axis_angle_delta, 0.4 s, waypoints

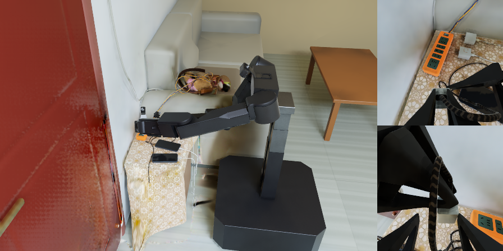R 605 -15 126, 90 26 -34, 28 -96 3, 52. L 628 -17 155, 21 -76 -61, -97 -26 -1, 14. Camera 162 1500 1239, 11 -82 -56, -99 -14 0

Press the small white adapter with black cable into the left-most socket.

right position: 1.2 -0.9 -0.2; rotation: -0.70 0.20 -0.68 1.0; gripper: 5.3
left position: 0.0 0.0 0.0; gripper: 0.0
